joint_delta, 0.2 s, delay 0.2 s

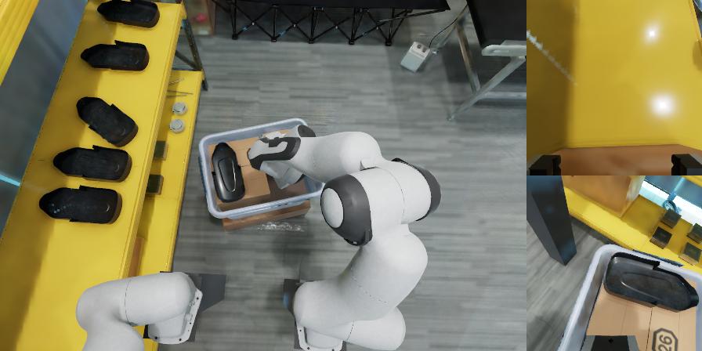R joints -11 28 32 -135 32 160 -91, 463 -38 97, -7 42 -90, 85 50 16, 0. L joints 12 -41 108 -130 33 129 144, -221 695 187, 28 -1 -96, -3 -100 1, 70. Camera 72 -49 1120, 33 2 -94, 6 -100 0

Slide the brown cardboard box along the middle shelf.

R503501498504497498503500 L504499498502503499501501
